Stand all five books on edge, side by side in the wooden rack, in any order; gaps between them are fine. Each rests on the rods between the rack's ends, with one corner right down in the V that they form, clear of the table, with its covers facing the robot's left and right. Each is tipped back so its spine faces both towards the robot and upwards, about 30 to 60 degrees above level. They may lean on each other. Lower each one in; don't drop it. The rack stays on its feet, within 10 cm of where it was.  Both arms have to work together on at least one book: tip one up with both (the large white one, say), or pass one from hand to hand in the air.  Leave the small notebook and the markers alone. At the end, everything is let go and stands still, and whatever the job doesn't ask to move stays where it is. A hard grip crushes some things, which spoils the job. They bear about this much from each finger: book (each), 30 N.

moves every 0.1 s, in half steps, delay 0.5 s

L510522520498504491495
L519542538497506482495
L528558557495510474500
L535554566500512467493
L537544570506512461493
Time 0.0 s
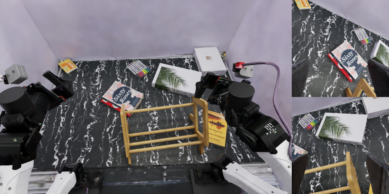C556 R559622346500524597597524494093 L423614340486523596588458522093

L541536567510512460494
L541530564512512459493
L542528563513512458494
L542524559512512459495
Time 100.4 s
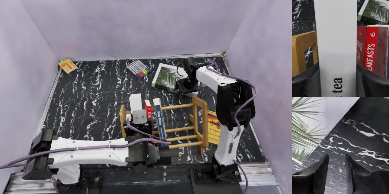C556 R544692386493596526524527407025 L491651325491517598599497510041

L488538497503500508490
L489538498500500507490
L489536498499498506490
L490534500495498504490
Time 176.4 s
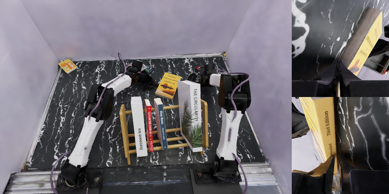C556 R546703402421551534546586478012 L516704411566564539555423532000

R465418504518488524500 L550524463496508501500
R474438499514490515500 L551526462496508501500
R479452496509492508500 L551526462496508501500
R485462494506494505500 L551526462496508501500
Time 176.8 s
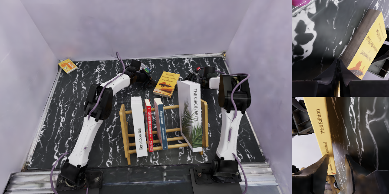C556 R543699403415537537532593481027 L514704413565564541555423533000

R487468492505494504500 L551526462496508501500
R488470491505494504500 L551526462496508501500
R490472493504494502500 L551526462496508501500
R491474492504496502500 L551524462496508501500
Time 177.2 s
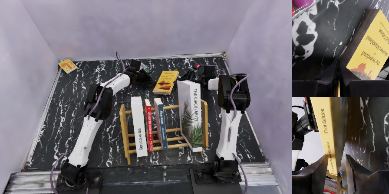C556 R541693405411527537524596487028 L514704413565564541555423533000

R492476493 L551526462496508501500
R498486497 L551524462496508501500
R507496502 L551526462496508501500
R515506506 L551526462496508501500
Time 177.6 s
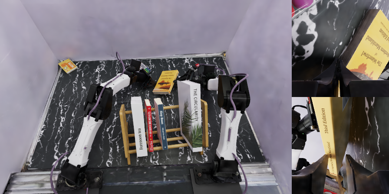C556 R540692405411526537523597488028 L514704413565564541555423533000

R519508508499506498500 L551526462496508501500
R519508508499506498500 L551524462496508501500
R516508508 L551524462496508501500
R516508508 L551524462496508501500
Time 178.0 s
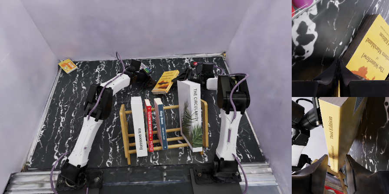C556 R536688403409524534522597491028 L514704413565564541555423533000

R516508508 L551526462496508501500
R513508508 L551524462496508501500
R509508506 L551526462496508501500
R508504504 L550524463496508501500
R507504502 L550526463496508501500
R504502499 L550526463496508501500
L550526463496508501500
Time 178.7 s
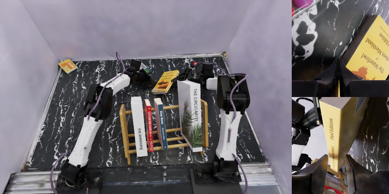C556 R537689403409524534522597490028 L514704413565564541555423533000

L548526461496508501500
L547526462496508501500
L547526462496508501500
L547526462496508501500
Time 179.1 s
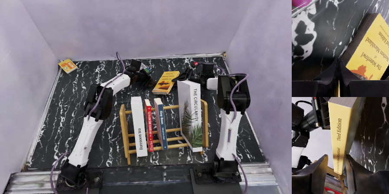C556 R538689404410525535523597490028 L515704413565564541555423533000

L547526462496508501500
L547526462496508501500
L547526462496508501500
L547526462496508501500
R490500503 L547526462496508501500
R483502508 L547526462496508501500
R474504512500502500512 L547526462496508501500
R470500517500506497512 L547526462496508501500
R467498520498514491513 L547526462496508501500
R466498521498520487505 L547526462496508501500
R470500517495524484500 L547526462496508501500
R477492520494526482500 L547524462496508501500
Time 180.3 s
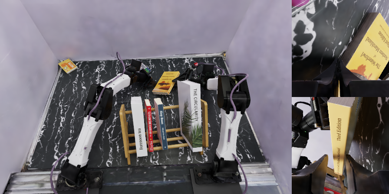C556 R538691404410525536523597489031 L515704413565564541555423532000

R484474522499520486491 L547526462496508501500
R488458521506514491491 L547526462496508501500
R490452517508510494482 L547526462496508501500
R491454514508506497482 L547526462496508501500
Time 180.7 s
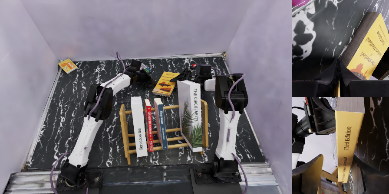C556 R535695404413531539526595483044 L515704413565564541555423532000

R490456513506506498482 L547526462496508501500
R488454511507504500484 L547526462496508501500
R490458510507504500486 L547524462496508501500
R493472508504502499487 L547526462496508501500
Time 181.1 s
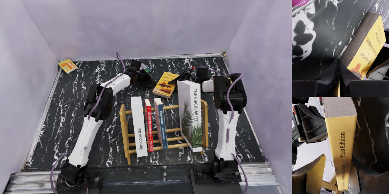C556 R534698405418537543531593479033 L515704413565564541555423532000

R496482505503500500492 L547526462496508501500
R497488502503500500492 L547526462496508501500
R506470498504498502492 L547526462496508501500
R514450495 L547526462496508501500
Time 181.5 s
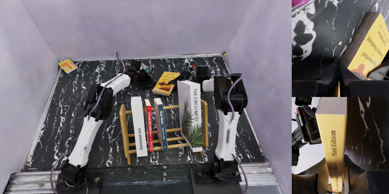C556 R533695406419537545531593480019 L515704413565564541555423532000

R524424489 L547526462496508501500
R534406485 L547526462496508501500
R528432484 L547526462496508501500
R524462489 L547524462496508501500
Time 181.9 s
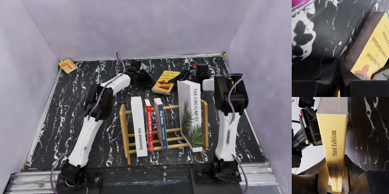C556 R533694406420538546532592479019 L515704413565564541555423532000

R518494494 L547526462496508501500
R511510494498494501490 L547524462496508501500
R510508497501494502490 L547526462496508501500
R512506499503494500490 L547526462496508501500
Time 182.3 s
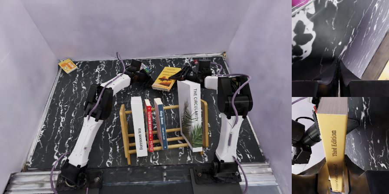C556 R534681405420537547531593480019 L515704413565564541555423532000

R510506500 L547524462496508501500
R508506501 L547526462496508501500
R504504502 L547526462496508501500
R500506503 L547526462496508501500
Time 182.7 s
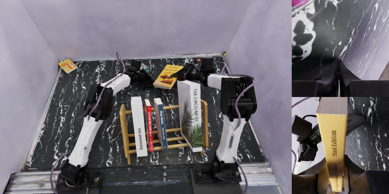C556 R535679404420538547531593479019 L515704413565564541555423532000

R498508501 L547526462496508501500
R498510501 L547526462496508501500
R498508501 L547526462496508501500
R498504501 L547524462496508501500
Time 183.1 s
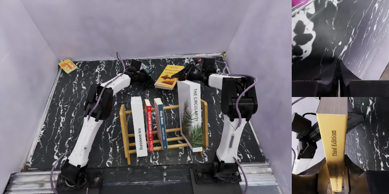C556 R537679404419537546532593482019 L515704413565564541555423532000

L547524462496508501500
L547526462496508501500
L547526462496508501500
R490462500504502495490 L514496475497506500500
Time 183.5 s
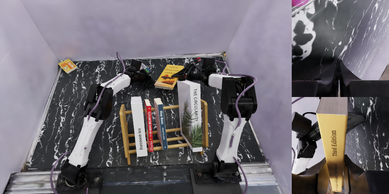C556 R537680404419536546531593482019 L515704413565564541555423532000

R480424500506504488490 L480468487498502501500
R469394496515508476490 L453446478498502501514
R457366490525510464490 L432424466498502501505
R450356477532510456490 L422402463500498500507
R451364472533512450490 L427384470504494499500
R464392462530516447490 L450356477512492496513
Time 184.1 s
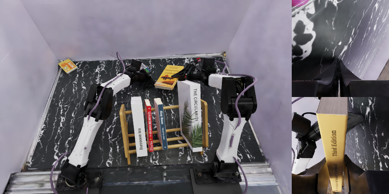C556 R536680404419538545532593480019 L515704412565564541555423532000

R487440472519516458490 L484358495520494493511
R494450469518518457490 L496338501527492490508
R508468484513516468490 L513344518534496485509
R512474493512514476490 L520346527537498482509
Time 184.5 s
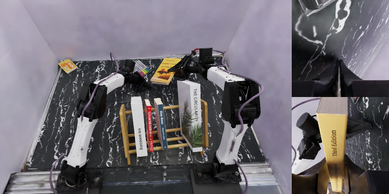C556 R527660402426544551546588491019 L501704404561572533559431542004

R514470499512510486490 L529346546542498479507
R512468503513508490490 L534356549540500477500
R511466504512506493490 L534358549540500477500
R508462504514506495490 L534358549540500477500
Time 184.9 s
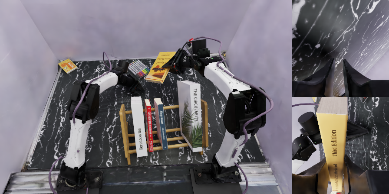C556 R523653397436553555561579494019 L493703396553580529562440551016

R505464504513504498490 L534360549540500477500
R493448480518504484490 L518346534537496480500
R480436460521504472490 L499346516531492484500
R474430439522504459490 L481356494523488490509
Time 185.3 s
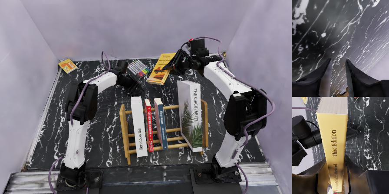C556 R524654397440557556565576493019 L492701396552580529563441551023

R479430428521504454490 L462384476512486496509
R499442426520508450490 L449416466501482502515
R515460426518512447490 L444438465496480505509
R524476429514514445490 L458466477496484505506
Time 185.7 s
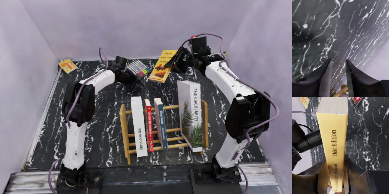C556 R524647395445556562569572497019 L493686398555574538559433545023

R528480431512514446490 L474488489498488504500
R530490453509514456490 L488506501500492503500
R535490454510514457490 L492518506500494503500
R540488453512514456490 L495516506
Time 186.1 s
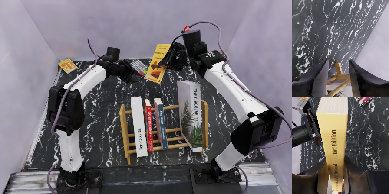C556 R517631382453555569581557509019 L488667393555570545554429545039

R534492459510512460490 L496512508
R535484456513510460490 L497506510
R538484461514512462490 L500498513
R538488464514512462490 L501492514506500498500
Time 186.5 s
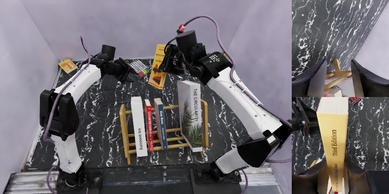C556 R518624370465557575591539513019 L485664391552572546554430548039

R532496476512512469490 L503494510
R530504483510512473490 L500496507
R529514488506512475490 L501498504
R523518490505512476490
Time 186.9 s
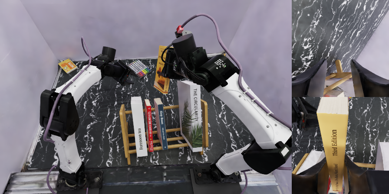C556 R520618361474556579596524515019 L484666391550573546554432550039

R520524493504510479490
R519528496503510480490
R516532498502510479490
R516536498502510479490
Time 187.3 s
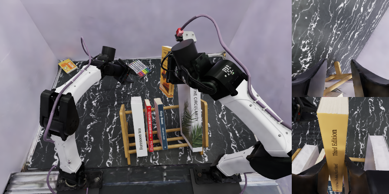C556 R523614354479552583598514516019 L484665392551572548553431548039

R512540499500510477490
R511542504499510478490
R510540510498510481490
R508540514497512482490
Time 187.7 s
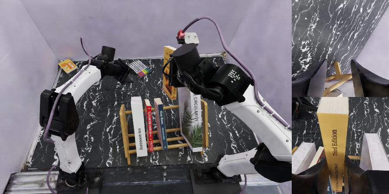C556 R524612351481549585598510517019 L484665392551572548553430548039

R508540514495510484490
R506540515495510484490
R504540515496510485490
R504536515495508486490
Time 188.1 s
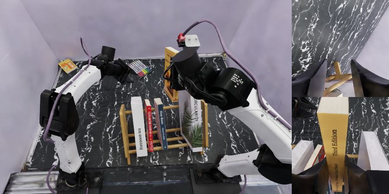C556 R525612349482548586598507517019 L484665392551572548553430548039

R500530513496506488490
R496518508498504494490
R498510504
hold
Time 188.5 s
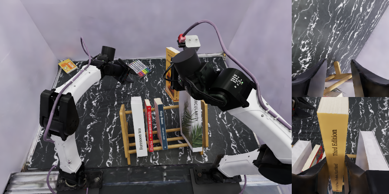C556 R526613349485549586599505515019 L484665392551572547553430548039

R500496500
R499494498
R497494500
R499494498
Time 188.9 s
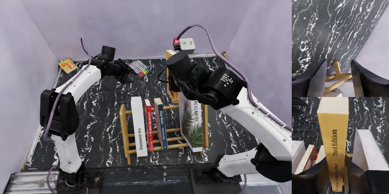C556 R526617350490551585599499512019 L485665392551572547553430548039

R499494498
R499494498
R499494498
R500494500
R500494500
R500496500
R501520484497500502490
R502546469494500502490
R505572454490498500490
R505558464492500499490
R506556468493502500490
R505558466494504502490
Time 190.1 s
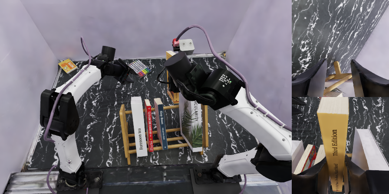C556 R526617350490551585599499512019 L485665392551572547553430548039

R508580457492502499490
R508560467493502498490
R507556470492504499490
R506560471493506500490
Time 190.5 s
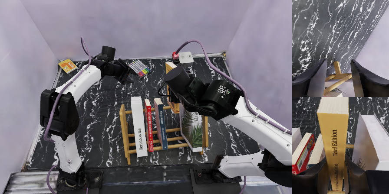C556 R526626344488555583599500514019 L485665392551572547553430548039

R508580461490504497490
R510594460486504495490
R510592467486504495490
R509584476488506497490
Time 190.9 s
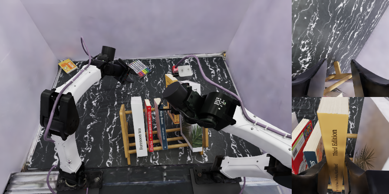C556 R526635337487558581599501515019 L485665392551572547553430548039

R507586480486504495490
R505580484485502496490
R502576486486502498490
R500554487489500498490
